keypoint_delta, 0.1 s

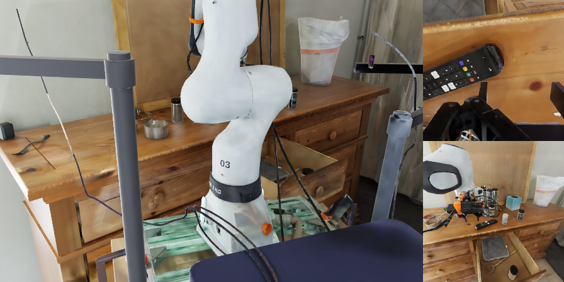R 58 440 1364, -10 98 17, -86 0 -51, 70. Camera 506, 0 38 92, 100 0 0

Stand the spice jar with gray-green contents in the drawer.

R422467523504500490508501501
